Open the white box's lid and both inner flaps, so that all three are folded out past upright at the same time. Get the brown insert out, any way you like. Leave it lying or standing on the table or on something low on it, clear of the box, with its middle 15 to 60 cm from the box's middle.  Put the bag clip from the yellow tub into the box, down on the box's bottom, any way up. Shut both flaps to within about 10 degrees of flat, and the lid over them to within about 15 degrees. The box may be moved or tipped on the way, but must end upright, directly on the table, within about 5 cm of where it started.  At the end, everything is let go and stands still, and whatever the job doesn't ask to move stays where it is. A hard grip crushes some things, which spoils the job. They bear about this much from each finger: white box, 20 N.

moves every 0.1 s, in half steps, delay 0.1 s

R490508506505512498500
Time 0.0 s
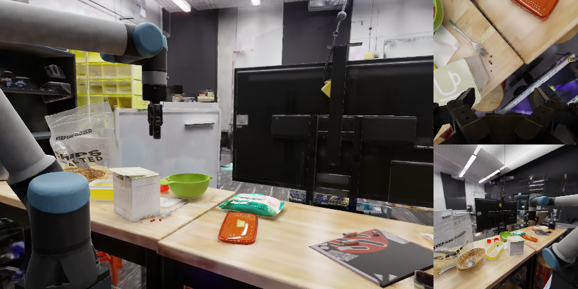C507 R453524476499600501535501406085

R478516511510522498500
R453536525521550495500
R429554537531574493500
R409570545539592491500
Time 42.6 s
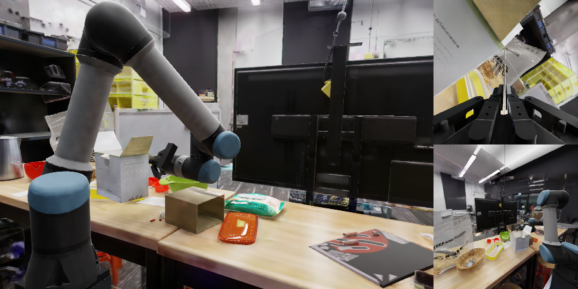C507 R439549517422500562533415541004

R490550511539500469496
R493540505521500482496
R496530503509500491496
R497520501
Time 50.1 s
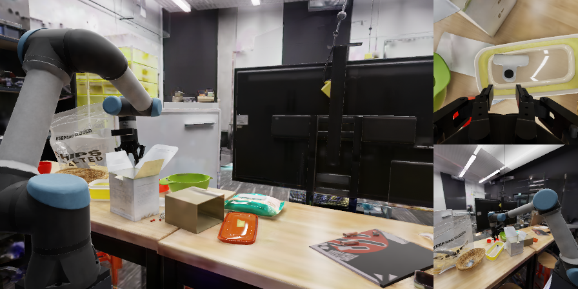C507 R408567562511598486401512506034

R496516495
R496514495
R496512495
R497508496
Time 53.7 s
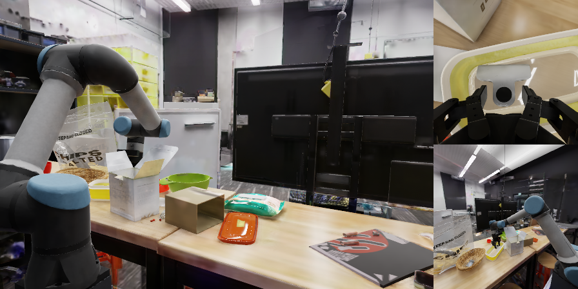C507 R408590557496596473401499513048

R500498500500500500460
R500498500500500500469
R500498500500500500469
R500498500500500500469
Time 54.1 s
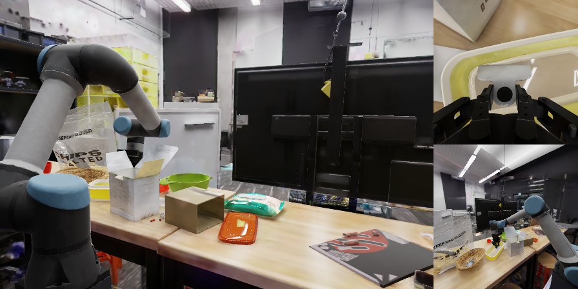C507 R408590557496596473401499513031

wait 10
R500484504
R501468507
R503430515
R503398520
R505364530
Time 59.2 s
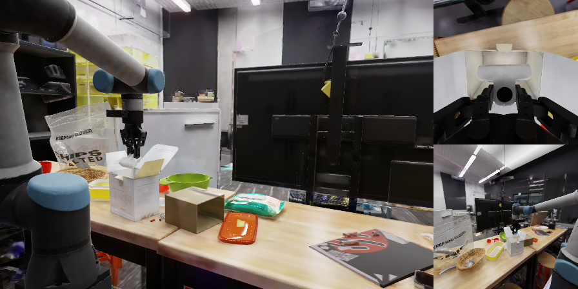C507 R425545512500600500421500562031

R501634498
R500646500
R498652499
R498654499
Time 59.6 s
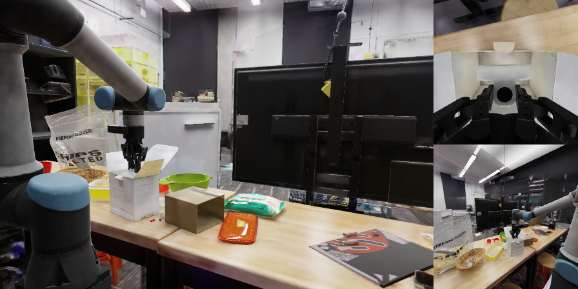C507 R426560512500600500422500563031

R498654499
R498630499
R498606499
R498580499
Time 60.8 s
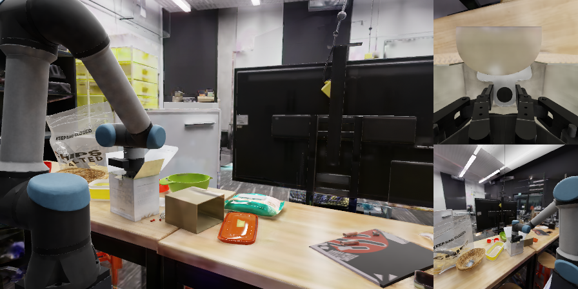C507 R425588512500600500422500563031

hold
hold
R498502499500500500514
R498502499500500500512
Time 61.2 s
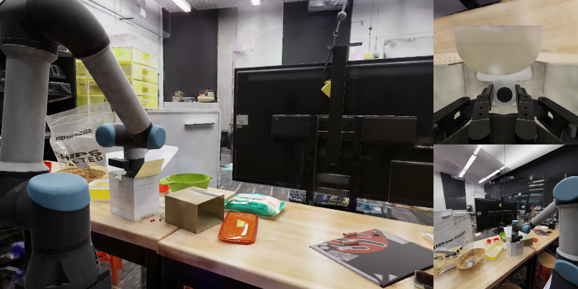C507 R425588512500600500422500563031

R498502499500500500512
R498502499500500500512
R498502499500500500512
hold
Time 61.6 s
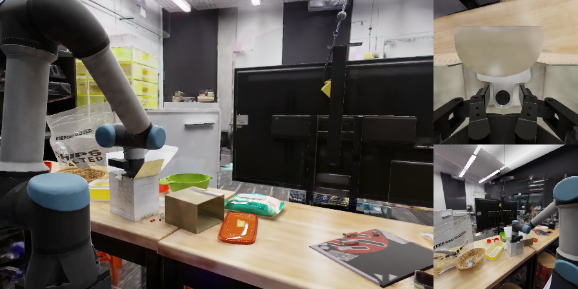C507 R425588512500600500422500563043

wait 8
R500486500
R500474500
R500444500
R501416503
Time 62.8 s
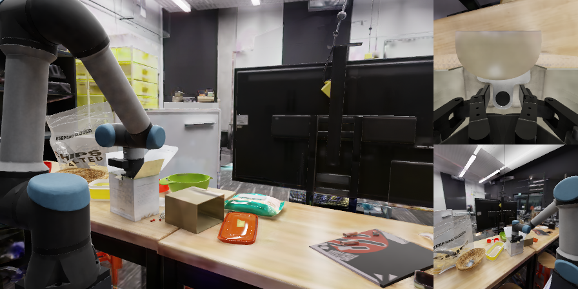C507 R425587512500600500422500563043

R501394503
R501378503
R501378503
R499382502
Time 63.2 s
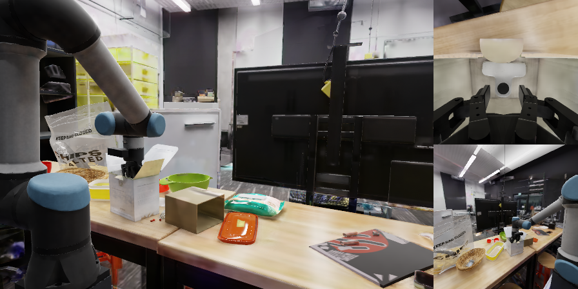C507 R425576512500600500422500563043

R500404500
R500424500
R502448501
R502466501
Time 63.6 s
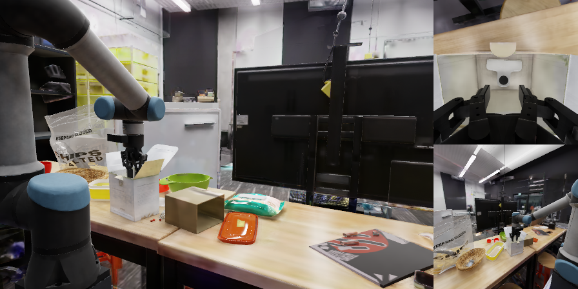C507 R425565512500600500422500563043

R502480501
R502488501
R501492503
R501494503
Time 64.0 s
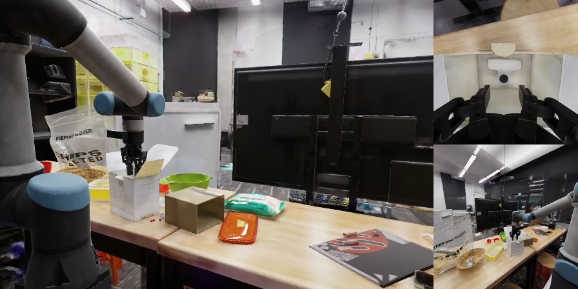C507 R425562512500600500422500563043

R501496503
hold
hold
hold
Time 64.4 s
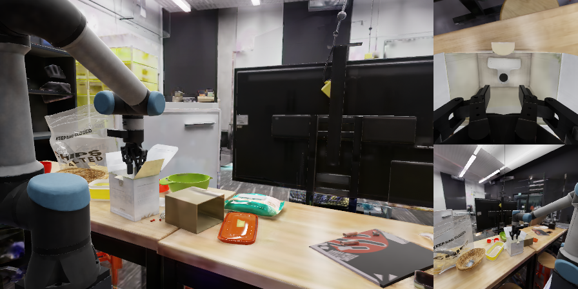C507 R425561512500600500422500563043

hold
R501480498500500500460
R499458497500500500460
R496406500498500499460
R492362503
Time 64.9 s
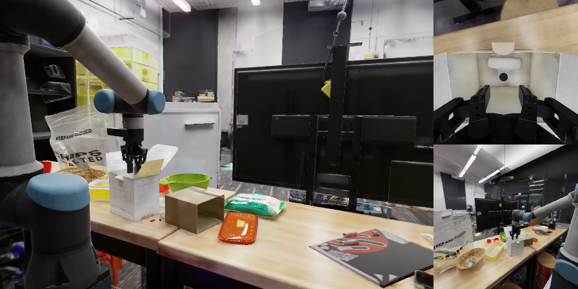C507 R425559512500600500422500563039

R456354531495500493465
R422358559490500488480
R384394588483500480495
R358426611478500473500
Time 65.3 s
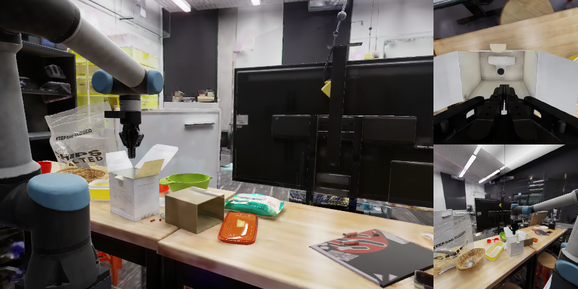C507 R421543515502600498423503563002

R342462625471500465500
R334486632467500460500
R367532604469500461500
R403572573471500465499
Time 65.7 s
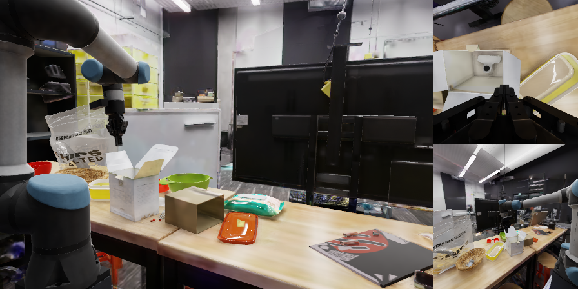C507 R404536530515598487424519562001

R452590531478500473499
R492596503483500477499
R525568477490500485499
R548538460493498492499
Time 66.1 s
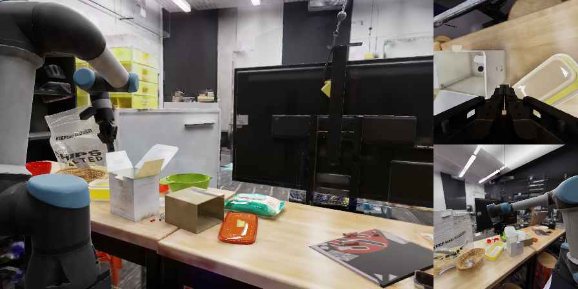C507 R396544536527594478428535560001

R561508448498498499499
R569486441503500504499
R579482435515500519499
R587486428524500531499
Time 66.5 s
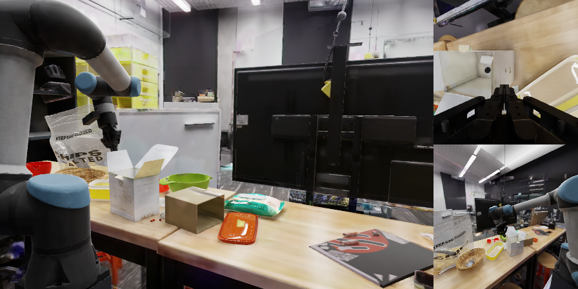C507 R402547530528593477428536559001

R587512428533500540499
R584534429539500547499
R573554439535500541499
R560566450531500536499
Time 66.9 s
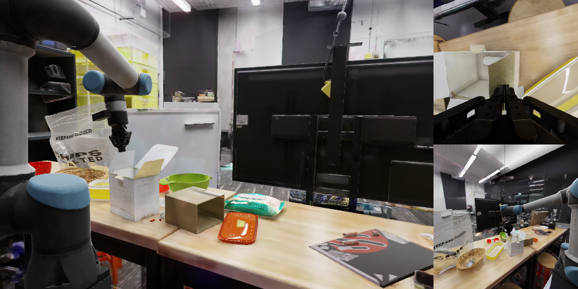C507 R413547522513598488424518562001

R545564462523500525499
R533558472514500516499
R522546480509500509499
R515536485
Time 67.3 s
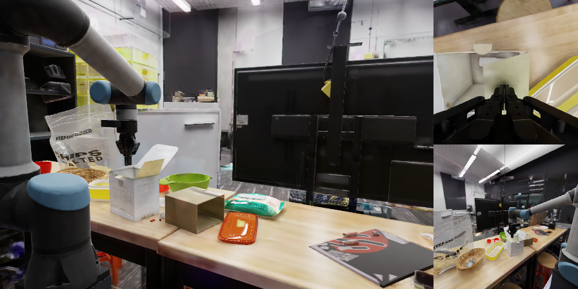C507 R419554517501600498423502564001

R509524491
R505516494
R515496485
R526480475503500504499
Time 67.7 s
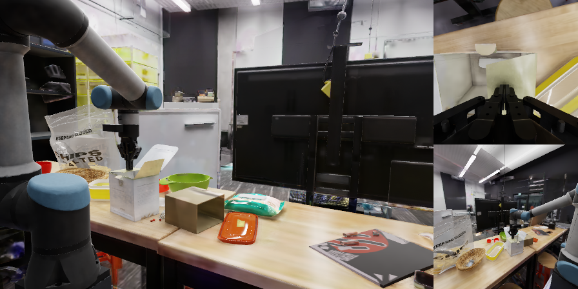C507 R420557516500600500423500564001

R557448451505500507499
R582420430508500511499
R605398411510500515499
R618384399512498515499
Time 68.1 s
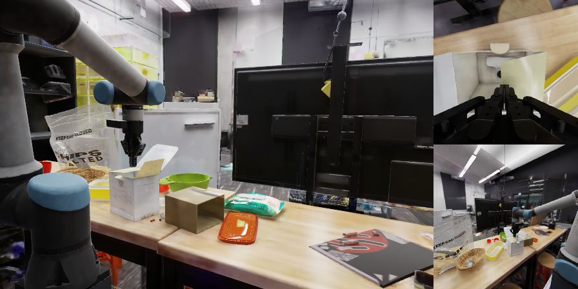C507 R426551512498600502423497564001

R632400386517498523499
R643420378524500528499
R643458378529500535499
R640494379533500540499
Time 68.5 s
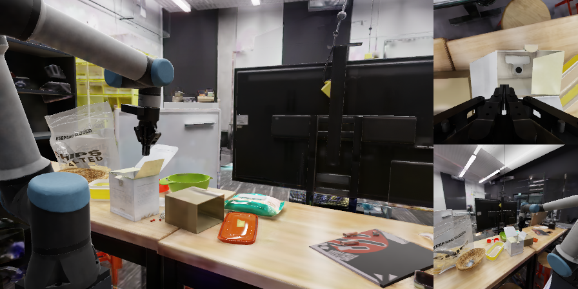C507 R441539499489599508423486563001

R600542412531500536499
R561578444527500530499
R516582483520500522499
R483576511514500516499
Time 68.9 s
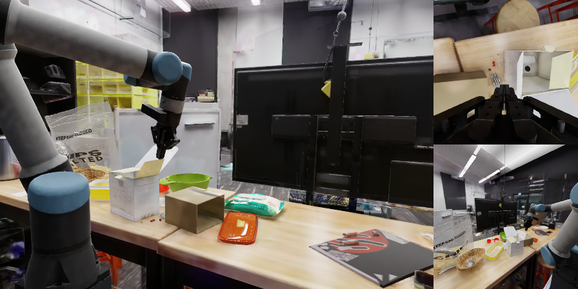C507 R455542488474594520427467560001

R459546531508500511499
R444520543503500506499
R433494551498500499499
R428478555493500492499
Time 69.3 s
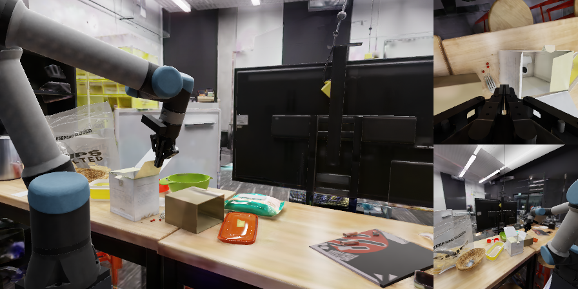C507 R451548490470592525429461558001

R420482562483500477499
R415490568471500465499
R416514569464500456499
R417536567461500453499
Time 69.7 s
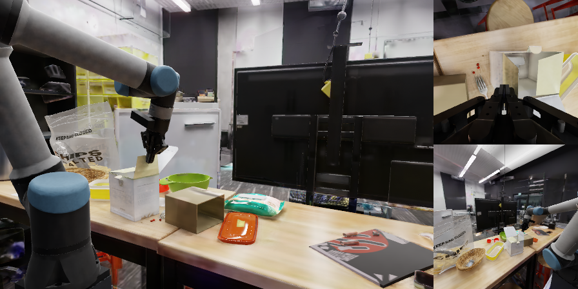C507 R442546497476595518426470560001

R431554559467500456499
R443564549472500463499
R458562537481500472499
R467556528489500483499
